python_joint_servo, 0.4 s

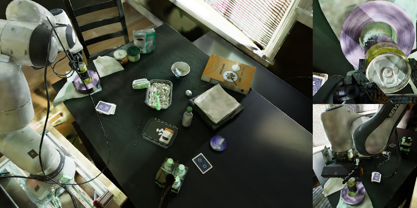R joints 7 21 33 -125 -20 141 108, 435 350 167, 1 -2 -100, 80 60 0, 57. Camera 82 -510 1086, 40 34 -85, 64 -76 0
arm.servo_j([0.114, 0.373, 0.567, -2.174, -0.349, 2.457, 1.879])
arm.gripper.move(0.057)

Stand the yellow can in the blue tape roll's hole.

arm.servo_j([0.134, 0.425, 0.541, -2.169, -0.382, 2.496, 1.904])
arm.gripper.move(0.035)
